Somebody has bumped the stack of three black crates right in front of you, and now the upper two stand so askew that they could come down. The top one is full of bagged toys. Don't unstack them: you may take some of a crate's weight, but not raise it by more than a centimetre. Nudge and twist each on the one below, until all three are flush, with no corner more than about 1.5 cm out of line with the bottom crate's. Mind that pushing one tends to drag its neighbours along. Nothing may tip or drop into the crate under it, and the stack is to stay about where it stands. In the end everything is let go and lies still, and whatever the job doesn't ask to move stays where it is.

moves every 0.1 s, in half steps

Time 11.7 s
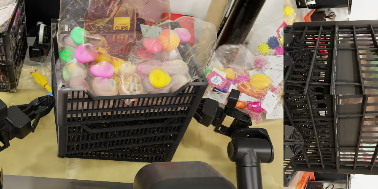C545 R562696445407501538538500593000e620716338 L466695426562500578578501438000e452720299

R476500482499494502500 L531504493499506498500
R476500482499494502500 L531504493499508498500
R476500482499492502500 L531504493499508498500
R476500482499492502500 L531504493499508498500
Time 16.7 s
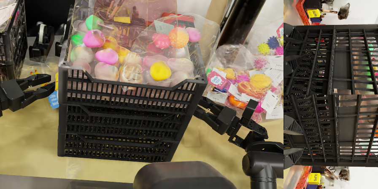C545 R580696442416500554554501584036e627717326 L462693442580500560560501420035e444705325

R539488474502500499540 L464496468500498500540
R526490475500500500540 L476498470498498499540
R521488471500500500539 L480494469500500500539
R521490473500500500527 L482496470499500502527
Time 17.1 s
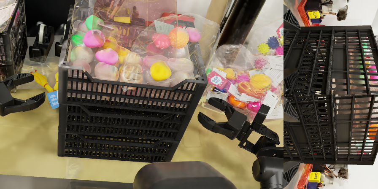C545 R586694437416500554554501584085e631717321 L457691436580499560560501420084e441706320

R515490477500500500514 L486498477498500501515
R512492483500500500505 L489498482500500500506
R507494485 L492498485
R504496487 L494500486
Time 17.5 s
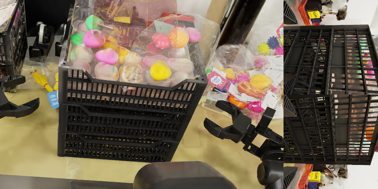C545 R588693434416500554554501584095e632717319 L456690432580499560560501420095e439707317

R504494487 L493500488
R503494489 L495500488
R503494489 L495500488
R503494489 L495500488
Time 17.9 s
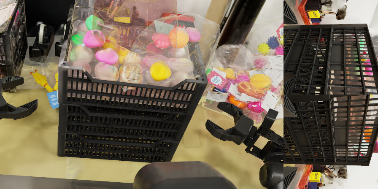C545 R589692432416500554554501584095e632717317 L455690430580499560560501420095e439707315

R503496490 L495502490
R500498494 L497502495
R499498498
hold
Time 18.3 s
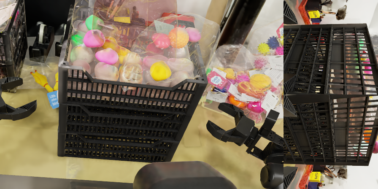C545 R589692431416501554554501584095e633717316 L455690429580499560560501420095e438707314

hold
hold
hold
hold
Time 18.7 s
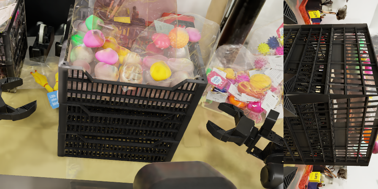C545 R589692431416500554554501584095e633717316 L455690429580500560560501420095e438707314

hold
hold
hold
hold
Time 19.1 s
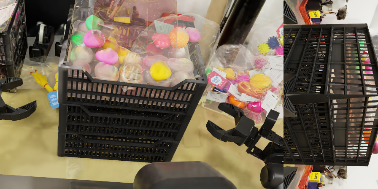C545 R589692431416500554554501584095e633717316 L454690429580500560560501420095e438707314

hold
hold
hold
hold
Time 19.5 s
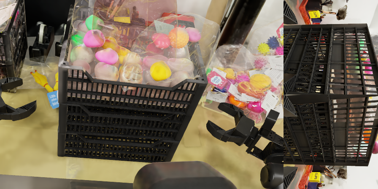C545 R589692431416500554554501584095e633717316 L454690429580500560560501420095e438707314

done
